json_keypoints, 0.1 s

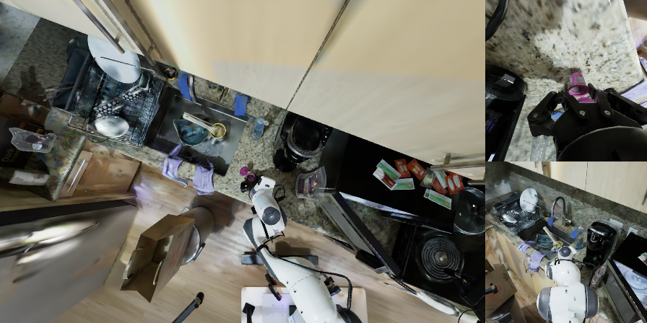R 737 297 42, 46 18 -87, -36 93 0, 51. Camera 689 336 1092, 12 0 -99, 0 -100 0
{"arm": {"points": [681.9, 275.5, 146.7, 750.0, 263.8, 42.3, 724.0, 330.1, 42.3]}}

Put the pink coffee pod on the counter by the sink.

{"arm": {"points": [684.6, 276.4, 136.7, 745.6, 283.7, 32.5, 734.5, 312.2, 32.5]}}
